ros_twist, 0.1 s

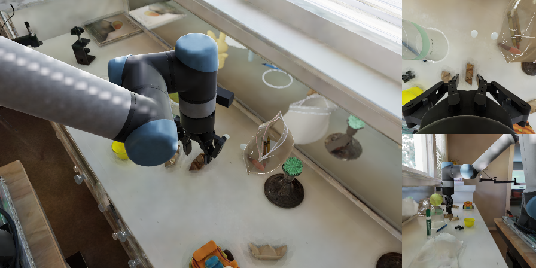R 508 -78 46, 0 1 -100, 38 -93 -1, 46. Camera 235 -464 629, 40 55 -74, 81 -59 0

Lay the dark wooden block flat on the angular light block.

twist: {linear: {x: 0.008, y: -0.005, z: -0.031}, angular: {x: 0.00, y: 0.00, z: -0.20}}
gripper: {position: 0.046}
